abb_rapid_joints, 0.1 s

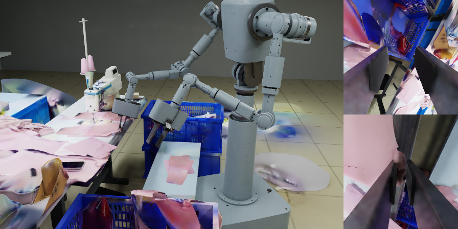R joints 137 -88 -100 -49 3 74 110, 620 -288 345, 27 -6 -96, -93 22 -28, 13. L joints -104 -83 130 -111 12 90 -135, 551 297 505, 53 5 -85, 84 9 53, 39. Base. Head -30 52. Camera 822 1526 1088, -26 -90 -34, -96 28 0
T_ROB_R: MoveAbsJ [136.9,-87.6,-100.1,-49.1,3.2,74.2,109.8], vmax, fine, tool0;
T_ROB_R: g_MoveTo 12.9;
T_ROB_L: MoveAbsJ [-103.6,-82.7,129.8,-111.0,12.4,89.8,-135.1], vmax, fine, tool0;
T_ROB_L: g_MoveTo 39.5;
Set_base [0.0,0.0,0.0];
Set_head [-29.9,52.0];

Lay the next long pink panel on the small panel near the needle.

T_ROB_R: MoveAbsJ [137.9,-87.8,-99.7,-47.2,3.6,75.1,109.3], vmax, fine, tool0;
T_ROB_R: g_MoveTo 0.0;
T_ROB_L: g_MoveTo 39.9;
Set_base [0.1,-0.1,0.0];
Set_head [-29.9,51.9];
